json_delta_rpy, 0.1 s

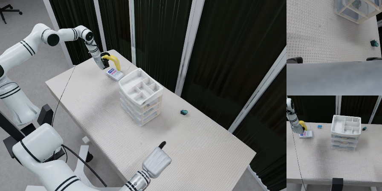R 344 -381 173, 43 53 -73, 85 2 52, 106, tips -23 66 141, -31 158 141, -33 83 87, -45 85 69, -60 79 59. L 589 346 155, 95 19 -25, -29 17 -94, 31, tips -11 95 117, 6 122 147, 14 81 85, 30 85 76, 47 83 69. Camera 79 -583 967, 43 48 -76, 75 -67 0

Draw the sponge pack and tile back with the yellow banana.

{"left": {"grip": 0.00}}
